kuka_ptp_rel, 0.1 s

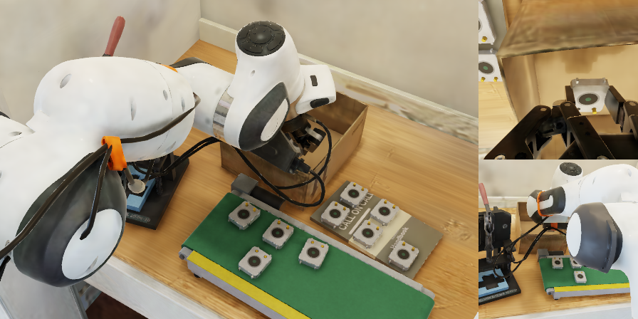R joints 0 55 0 -73 -3 150 4, 840 2 88, 37 -1 -93, 2 100 0, 37. Camera 149 -369 899, 54 40 -74, 59 -81 0

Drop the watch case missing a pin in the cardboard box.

PTP_REL {A1 0.00, A2 0.07, A3 0.02, A4 0.15, A5 0.01, A6 -0.08, A7 -0.01}
GRIP(19.9)
